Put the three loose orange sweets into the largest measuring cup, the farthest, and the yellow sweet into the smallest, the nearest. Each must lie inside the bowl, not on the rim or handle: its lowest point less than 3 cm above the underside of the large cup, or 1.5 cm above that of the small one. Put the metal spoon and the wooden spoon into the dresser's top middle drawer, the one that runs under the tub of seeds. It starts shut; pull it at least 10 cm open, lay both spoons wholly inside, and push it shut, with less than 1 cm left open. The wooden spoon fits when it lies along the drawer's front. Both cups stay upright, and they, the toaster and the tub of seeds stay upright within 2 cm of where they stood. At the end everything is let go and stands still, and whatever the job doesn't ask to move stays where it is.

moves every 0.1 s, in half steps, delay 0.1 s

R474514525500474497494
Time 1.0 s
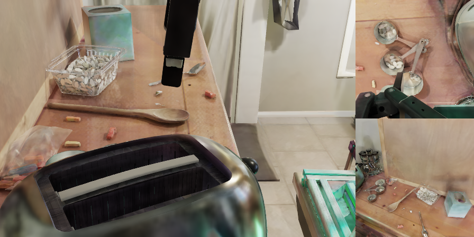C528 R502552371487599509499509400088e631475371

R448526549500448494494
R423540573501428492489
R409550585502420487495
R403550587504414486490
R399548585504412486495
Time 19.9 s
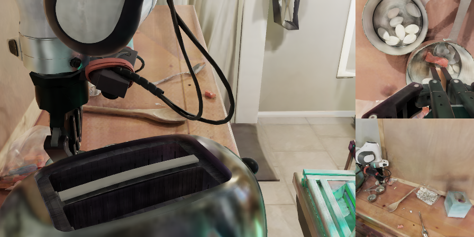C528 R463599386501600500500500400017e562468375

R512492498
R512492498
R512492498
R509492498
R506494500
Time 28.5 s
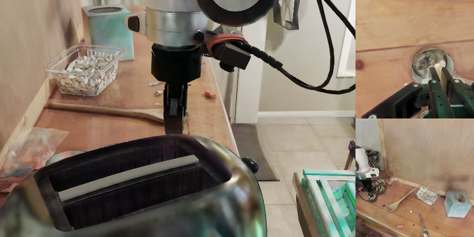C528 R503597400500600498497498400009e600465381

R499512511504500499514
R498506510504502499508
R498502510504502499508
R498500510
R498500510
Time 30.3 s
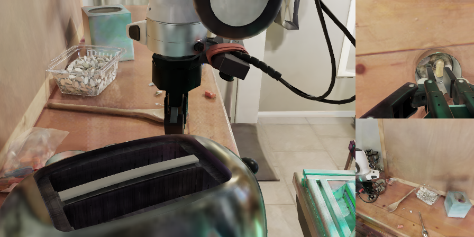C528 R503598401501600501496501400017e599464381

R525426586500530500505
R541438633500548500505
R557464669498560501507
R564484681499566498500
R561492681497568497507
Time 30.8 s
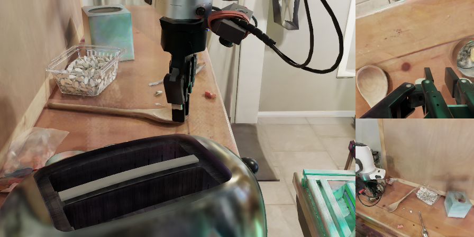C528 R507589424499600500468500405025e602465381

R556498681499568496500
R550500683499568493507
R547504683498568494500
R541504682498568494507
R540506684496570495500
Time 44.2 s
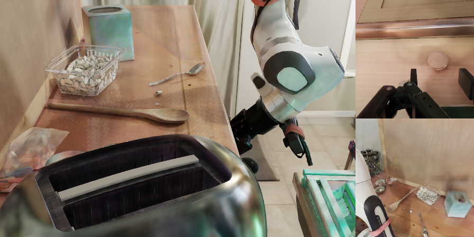C528 R527645480435574517488512402056e543494419

R497498497
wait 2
R500496500
R500496500
R500496500
R500496500
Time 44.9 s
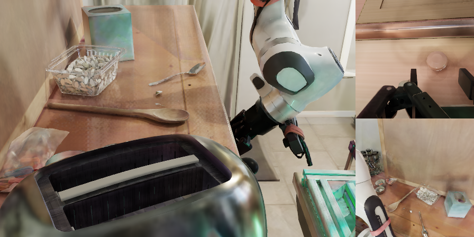C528 R527645480436575517488512401056e543494419

R499496498
hold
hold
hold
hold
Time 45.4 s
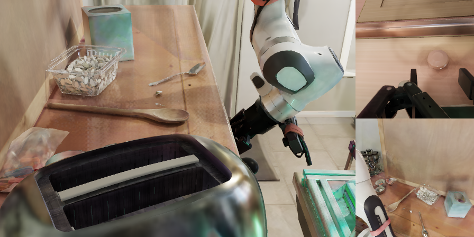C528 R527645480435574517488512401056e543494419

R479530497
R456558495
R446572501
R447582508e409594491
R459574514e406594482
R469562516
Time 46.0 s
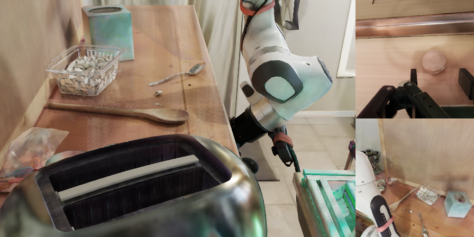C528 R519652479435574517488511401056e538499419

R483544517
R493526519e453550485
R500514521e456542479
R501506520
R499508517503502503460
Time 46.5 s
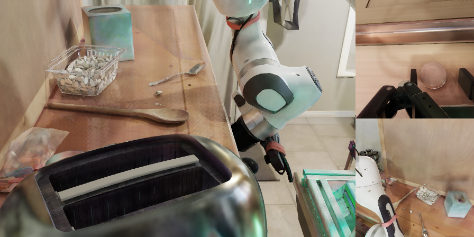C528 R517656479436575516489511401056e530506416

R496508514501500502460e446548464
R498510510503500500460e452544467
R498512507502500499460
R498510507503500497466
R498510507502500499465
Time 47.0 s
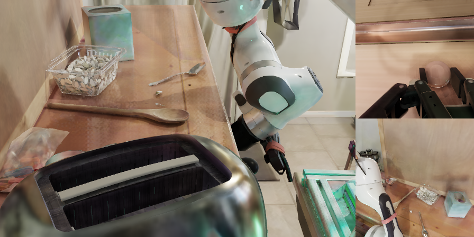C528 R517656480435574516488511401035e525510412

R498510507502500499465
R498510507
R498510507
R498510507
R533510509
R567510511
R603510513e496540527
R635510514e497550534
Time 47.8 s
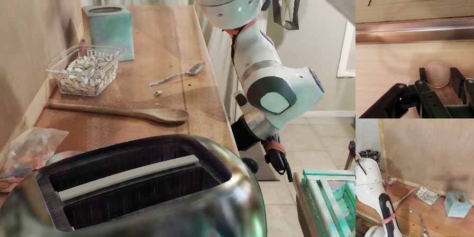C528 R519656480434573516488511401035e524512413

R655510516
R662510515502502493490
R655510516502502493490e510558549
R646510515503502495490e511564551
R628510515503502495490
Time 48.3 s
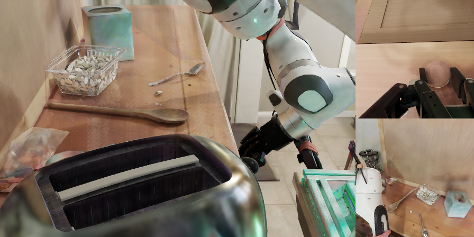C528 R540656481433573516488510401035e523521417

R610510512503502495490
R597510513e505562530
R588510512e503564526
R572510510
R553510510
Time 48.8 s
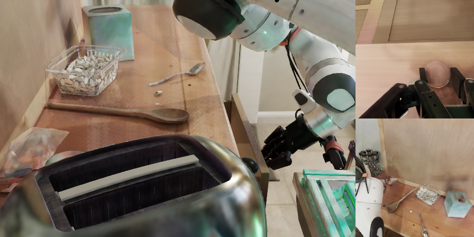C528 R554656482434573515489510401035e523529420

R537510510
R531510508
R531510508503502495490
R531510508503502495490
R531510508503502495490
R531510508503502495490
R532510510503502495517
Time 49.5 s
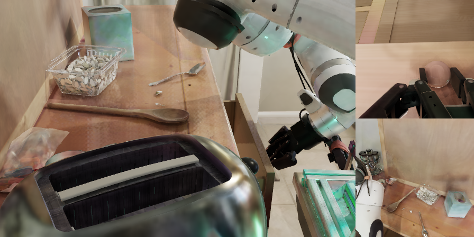C528 R554656482433573515489511401035e522533420

R533508509503502495517
R543472511503502495519e491524492
R550436513502502496513e487514485
R537390519498490501500
R524360519493478504500
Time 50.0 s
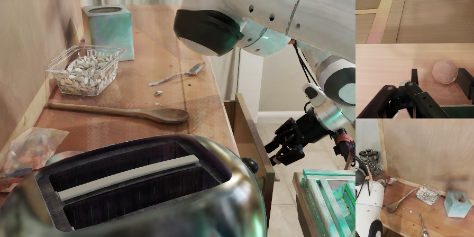C528 R560649486435574516491513401054e522534420

R507342523488468505500
R496336535488464507500e528458526
R479342546486462509500e535454536
R467350551485460510500
R455360559484460509500
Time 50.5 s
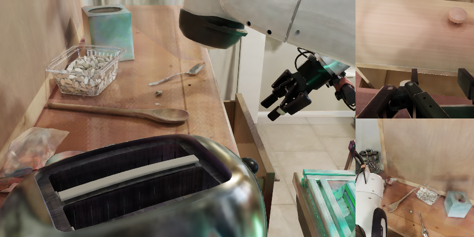C528 R555619494432573497515510402054e523530420

R448362565484460509500
R433376570485460510500
R423388570485460513500e574434560
R413418568485462513500e576444562
R408438565486464512500
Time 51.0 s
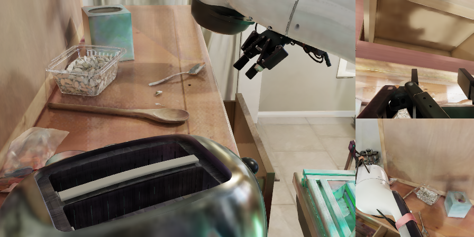C528 R538600505435571474541503409054e527527425

R401456563488466513500
R400468561488466513500
R438472547491476511500
R477470538493486511500e563480549
R512468529495496510500e552476537
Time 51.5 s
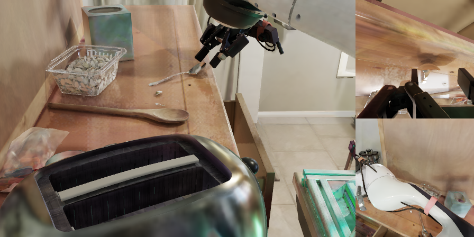C528 R517599512440568457558500418054e533526431

R528468524496502508500
R530466520498504507500
R526464515498504507500
R517466511498502507500
R509470508498502507500
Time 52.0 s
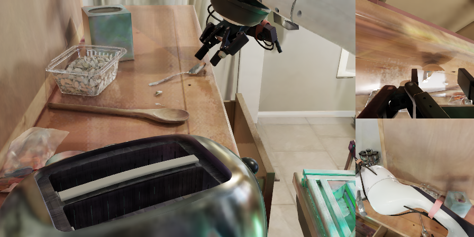C528 R520598514439566456558500419054e537526434

R504480505
R499494498
R496504495
R496512495
R499512496
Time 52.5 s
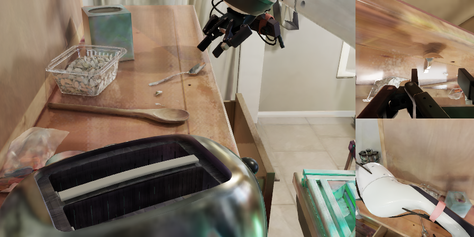C528 R521594515437564456557501418054e540523436

R502510499
R503508500
R503508500
R503508500
R503508500
R504506502
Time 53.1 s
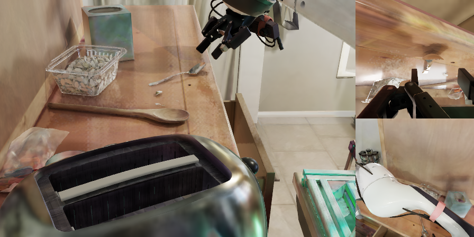C528 R520595514437564456558500418054e540523436

R504502502
hold
hold
hold
hold
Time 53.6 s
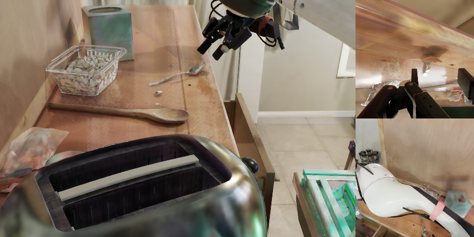C528 R521595515438565456558500418054e538524435

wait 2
R480518488
R462538477
R454548471
R451554470
R461544478
R473532486
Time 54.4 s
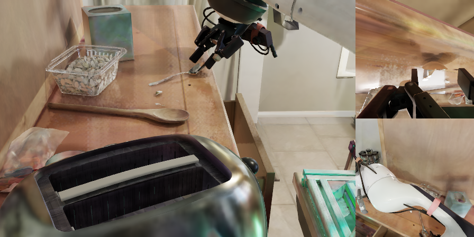C528 R514602510439565455558498419054e535525432

R485518494504502505500
R490510501504502505500
R495504504504502505500
R497502505504502505500
R496502508504502505500
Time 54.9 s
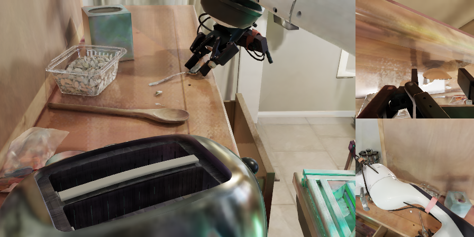C528 R513604508439565455559498419054e532526430

R496500508504502505500
R495500507504502505460
R495500507504502505460
R495500507504502505460
R495500507503502503460
R495500504503502503467
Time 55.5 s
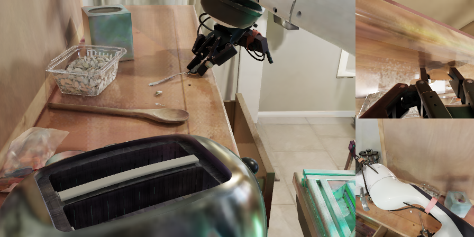C528 R513604509439565455558499419033e532526430

R495500504503502503468
R496500501500502503468
hold
hold
hold
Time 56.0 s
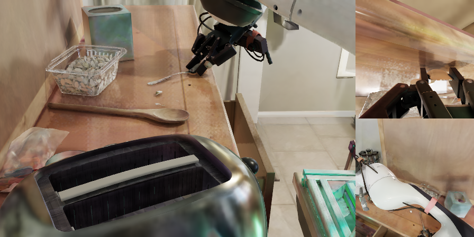C528 R512604509437565457558501418033e532525430

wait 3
R512468493500506500490
R521436485500512500490
R535426470499536498490
R545424457499558498490
R546440443499574498490e457386374
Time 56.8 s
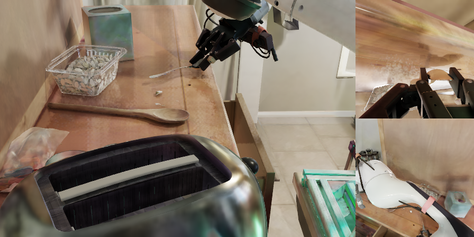C528 R517598508433565464548501412033e531520425

R542456435498584501490e457386356
R525468445500564506490
R511472460500542506490
R503476479500522506490
R502476499501512504490
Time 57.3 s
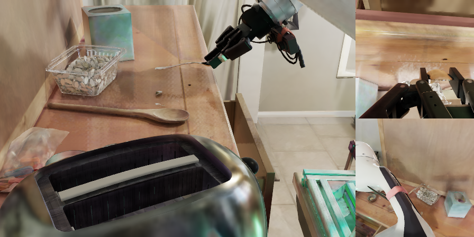C528 R522595499426566487516499401033e526507410

R502474509503508503490
R500474513504506502490
R498476510
R495484504
R497492500
